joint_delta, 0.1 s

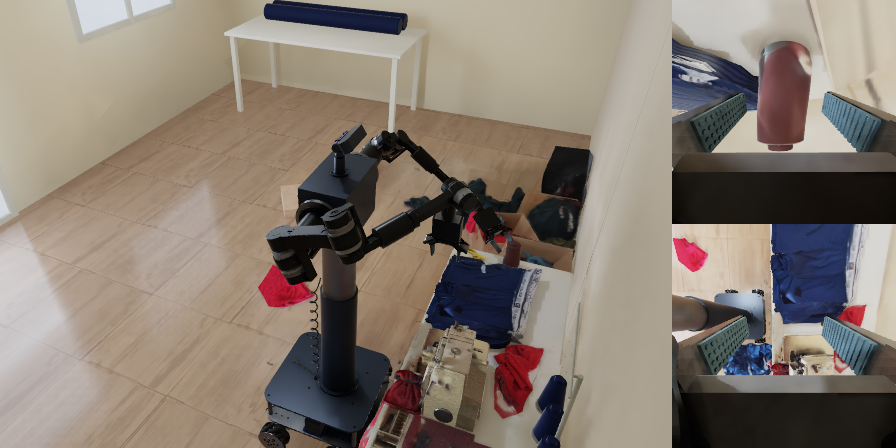R joints 23 82 -57 117 93 -37, 417 -30 380, 0 26 -97, 100 0 0, 82. L joints 41 14 -69 -10 -35 119, 594 533 72, 73 -45 -51, 52 85 0, 82. Camera 671 -1574 1574, -33 75 -57, 92 40 0

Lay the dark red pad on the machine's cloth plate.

R500500500500500500502 L501481488500494500502
